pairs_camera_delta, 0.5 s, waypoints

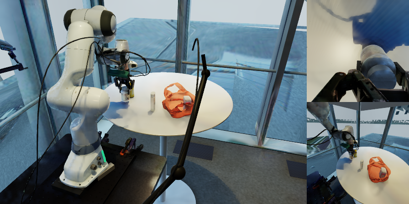R -186 -64 1608, 1 88 48, -93 -17 32, 56. Camera 782, -1 -88 -48

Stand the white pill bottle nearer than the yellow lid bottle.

position x=-1 y=+9 z=+7 rotation rx=+0.2 ry=+0.0 rz=-0.1 grip=-40
